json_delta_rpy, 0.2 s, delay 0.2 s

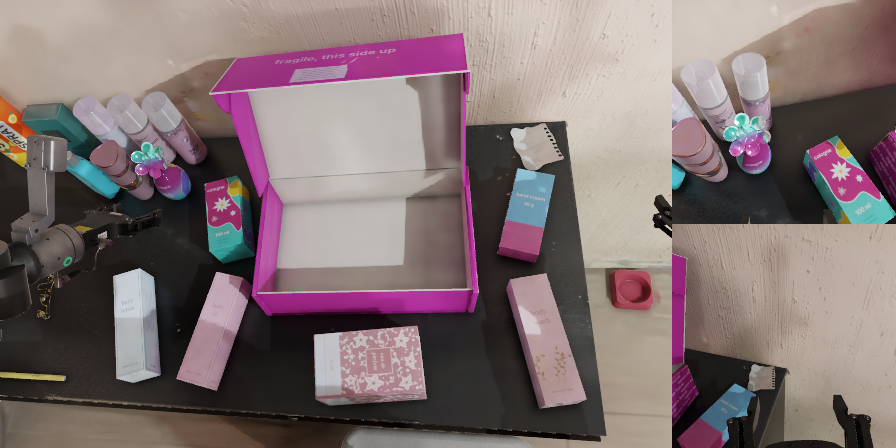R 468 -321 221, 93 25 -26, 27 -96 2, 70. L 490 473 160, 67 -13 -73, -19 -98 0, 70. Camera 158 -18 838, 40 20 -89, 7 -98 -19

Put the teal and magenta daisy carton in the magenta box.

{"left": {"position": {"x": -3.2, "y": -23.6, "z": -11.7}, "rotation": {"roll": -2.8, "pitch": 0.1, "yaw": 5.9}}}
